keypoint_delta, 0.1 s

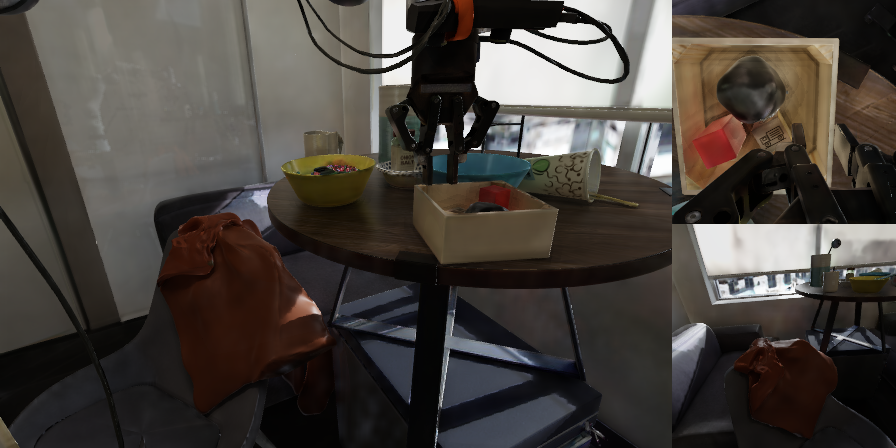R 127 118 455, 0 99 -11, -100 -1 -6, 28. Camera 209, -2 36 93, 100 5 0

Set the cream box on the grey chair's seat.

R485499499506498492497499493
